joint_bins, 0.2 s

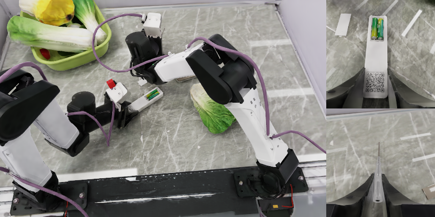R joints 42 139 90 31 59 11, 518 -22 62, 94 -31 -15, -30 -95 9, 14. L joints -32 105 13 73 23 7, 264 77 23, 55 -78 -29, -82 -57 0, 35. Camera -130 9 715, 48 -4 -87, -8 -100 0

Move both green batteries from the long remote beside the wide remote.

128 133 129 131 128 129 0 128 131 127 135 128 128 59
